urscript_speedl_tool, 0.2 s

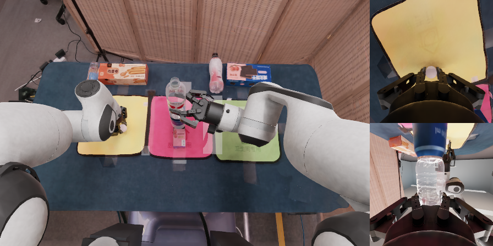R -27 601 294, -96 -4 29, -29 -1 -96, 50. L -277 811 278, -1 100 -2, 35 2 94, 30. Camera 842, 0 94 34, 100 0 0

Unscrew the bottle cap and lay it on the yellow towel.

speedl(in_tool([0.000, 0.000, 0.000, 0.00, 0.00, 0.00]), a=5) # right
rq_move(106) # right
speedl(in_tool([-0.001, -0.001, 0.000, 0.00, 0.00, 0.00]), a=5) # left
rq_move(254) # left
